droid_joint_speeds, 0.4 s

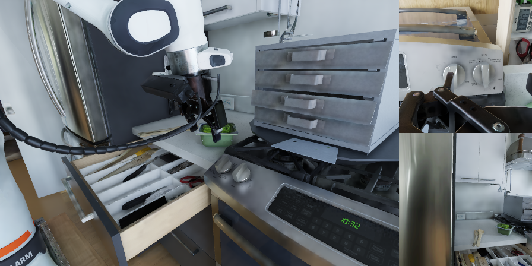R joints -4 -26 -19 -148 -1 135 -15, 419 -155 154, 20 3 -98, 12 99 6, 88. Camera 60 -500 339, 66 67 -33, 69 -72 -7

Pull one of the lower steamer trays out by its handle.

[0.02, 0.14, -0.13, 0.18, 0.12, 0.14, -0.19, 0.00]
